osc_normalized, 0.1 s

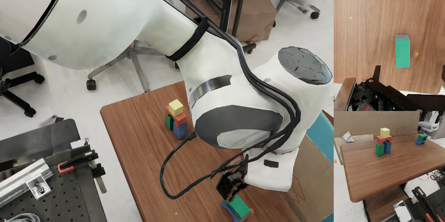R 629 -129 137, -2 1 -100, 99 16 -2, 84. Camera 373 -326 727, 24 59 -77, 93 -38 0

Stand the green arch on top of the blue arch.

done
